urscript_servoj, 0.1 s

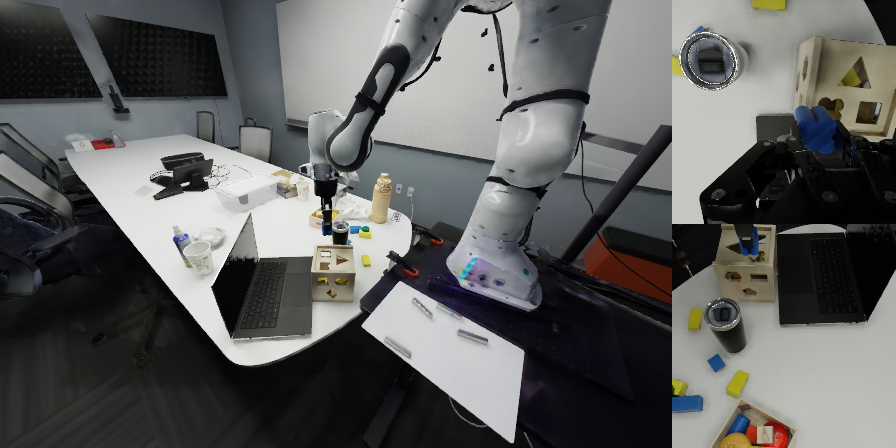R joints 3 13 16 -143 -7 153 -23, 431 160 229, -5 0 -100, -73 69 4, 36. Camera 5 608 628, 55 -64 -54, -75 -66 2
servoj([0.0512, 0.2224, 0.2734, -2.4944, -0.1279, 2.6645, -0.3985])
rq_move(152)

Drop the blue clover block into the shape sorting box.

servoj([0.0902, 0.1548, 0.2987, -2.6014, -0.1038, 2.6909, -0.2980])
rq_move(255)
